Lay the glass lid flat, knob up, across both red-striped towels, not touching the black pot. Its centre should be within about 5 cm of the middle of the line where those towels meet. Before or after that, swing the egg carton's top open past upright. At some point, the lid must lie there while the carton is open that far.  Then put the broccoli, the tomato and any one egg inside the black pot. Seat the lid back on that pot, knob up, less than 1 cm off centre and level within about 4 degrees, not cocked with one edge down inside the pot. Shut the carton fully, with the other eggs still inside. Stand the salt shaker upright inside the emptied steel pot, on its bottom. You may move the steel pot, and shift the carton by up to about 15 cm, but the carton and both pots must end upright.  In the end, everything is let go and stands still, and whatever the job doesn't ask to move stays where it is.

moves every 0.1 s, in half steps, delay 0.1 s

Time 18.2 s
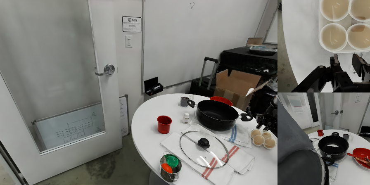C527 R683642400486599504409485538027e705478360

R496508503
R491500493
R490498485
R491498481502506502500
R492498471499510496500
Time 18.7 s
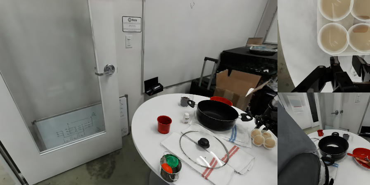C527 R682644400486599505408485537027e702480361

R491496465497512490500
R488494461496514484500
R484490460493514483500
R481490454494512487500
R485492452495512493500
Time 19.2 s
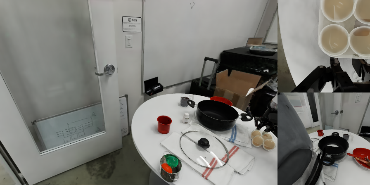C527 R680644395494600503410494543027e691479361

R493492454495512493500
R500492460492510489500
R503492467495508491500
R502494471495506493500
R502494473493506495500
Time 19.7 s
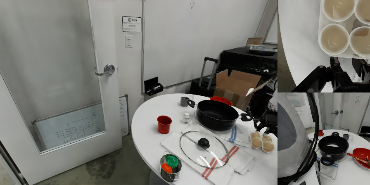C527 R679644393499600502411498546027e684478360

R505494475493504497500
R508494483494504499500
R513494490496504499500
R511494490
R509494493
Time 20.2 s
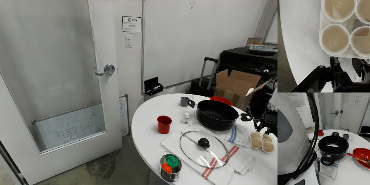C527 R679644393500600502412499547027e683478360

R507494493
R507494493
R507494493
R507494493
R505494493
R503496493
R499496496
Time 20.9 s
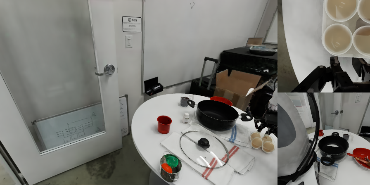C527 R680644392500600500412500548027e683477360

R498496498
R496496501
R496496503
R496498503
R496500501
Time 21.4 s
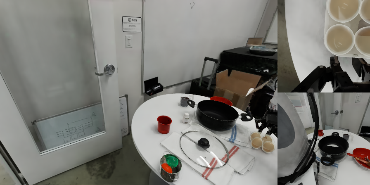C527 R681643392500600500412500547027e683477360

hold
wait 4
R500472500
R500444500
R497404496495490497500
R495374491493478493500
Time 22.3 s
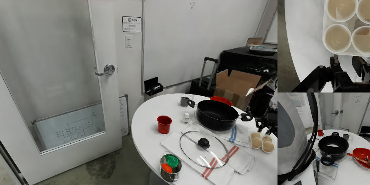C527 R680639392500600500411500547027e683472357

R478374471488460490512
R461386453486446486512
R444414431483434482540
R436436420483426480532
R445458429485436480540
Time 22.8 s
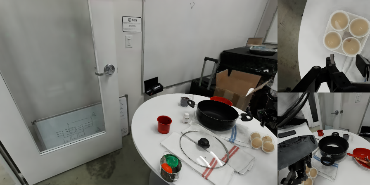C527 R670620382509599490401511511052e677455346

R457472441490446483537
R482482470494466489528
R501488494499480492519
R515492508503490493511
R518494516503494495500
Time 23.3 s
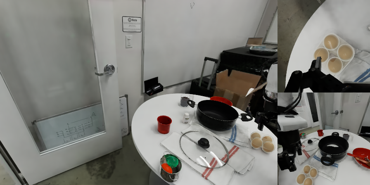C527 R665618375516598487401515494084e671451340

R514496514503494495500
R508496513503494495500
R506496511504496497500
R501498508
R499498506
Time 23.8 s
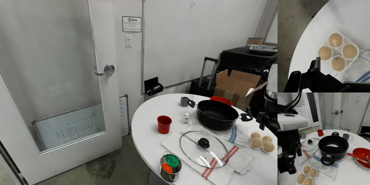C527 R666617376517598488402516490084e670451340

R497500505
R496502503
hold
hold
hold
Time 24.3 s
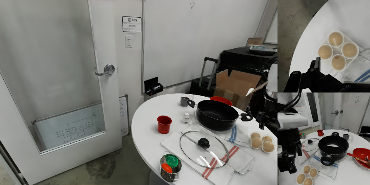C527 R666617376518598489402517491084e670451340

hold
hold
R510524486495500491500
R520544469490500483500
R528566456482500472500
R531582449479500465500
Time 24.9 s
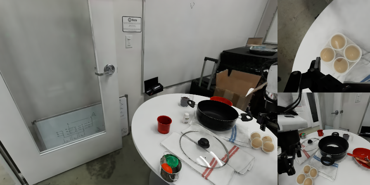C527 R669621372525595484403524491084e666455342

R528596458484498472500
R526606468490498483500
R525604480495498491500
R523600491
R516586498
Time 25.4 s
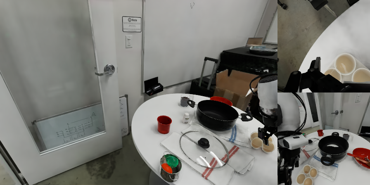C527 R673635366535591479406533488084e658466346

R510576501
R502554500
R500536500
R490524503503500508500
R483520507508500511500
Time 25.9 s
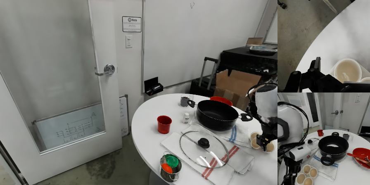C527 R674643366534592480406532489084e656475350

R475520508513506520500
R471524506516512528500
R466526505519518534500
R461528508521522535500
R455528509522524537500
